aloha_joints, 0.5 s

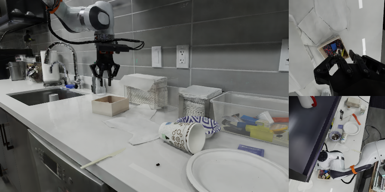R joints 17 18 8 -100 0 116 -55, 572 267 150, -5 0 -100, -98 18 5, 36. Camera 140 -523 288, 63 75 -22, 76 -65 -3
[0.305, 0.311, 0.136, -1.739, -0.007, 2.018, -0.954, 0.41]

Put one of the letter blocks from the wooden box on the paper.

[0.370, 0.594, 0.151, -1.428, -0.023, 1.959, -0.962, 0.41]
